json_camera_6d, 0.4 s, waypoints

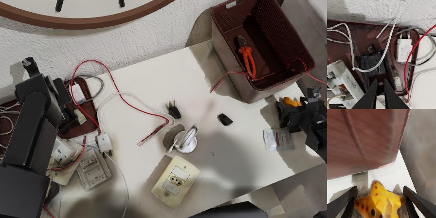R 369 -18 885, -19 -55 81, 98 -19 10, 73. L -289 -13 809, -11 15 98, 88 -43 17, 11. Base. Camera 834, 0 -38 -92
{"right": {"position": [0.369, -0.018, 0.885], "rotation": [-0.097, -0.812, -0.576, 0.976, -0.190, 0.103], "gripper": 0.073}, "left": {"position": [-0.289, -0.013, 0.809], "rotation": [-0.451, -0.889, 0.081, 0.885, -0.434, 0.168], "gripper": 0.011}, "base": [0.000, 0.000, 0.000]}

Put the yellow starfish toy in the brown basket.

{"right": {"position": [0.371, -0.018, 0.881], "rotation": [-0.100, -0.810, -0.578, 0.975, -0.195, 0.103], "gripper": 0.032}, "left": {"position": [-0.289, -0.013, 0.809], "rotation": [-0.451, -0.889, 0.080, 0.885, -0.434, 0.168], "gripper": 0.012}, "base": [0.000, 0.000, 0.001]}
